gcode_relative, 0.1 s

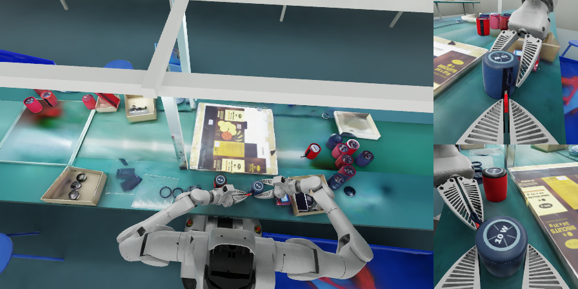R 415 -176 43, 13 73 -67, 98 -17 0, 81. L 371 -97 40, 31 -79 -53, -91 -41 8, 6. Camera -106 44 1336, 53 3 -85, 9 -100 2

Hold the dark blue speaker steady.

T1 G91 G1 X0.5 Y-0.2 Z-0.1 A0.0 B0.0 C0.0 S75.4
T2 G91 G1 X-1.7 Y-1.0 Z0.3 A0.3 B-0.6 C2.4 S0.9
